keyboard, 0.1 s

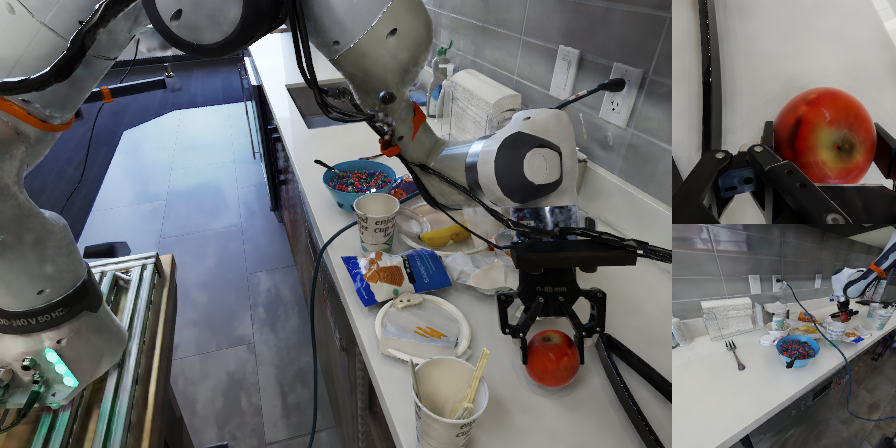R 280 523 425, 4 86 -51, -98 12 14, 69. Camera 560, -3 55 84, 100 5 0

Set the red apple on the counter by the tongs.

> x41
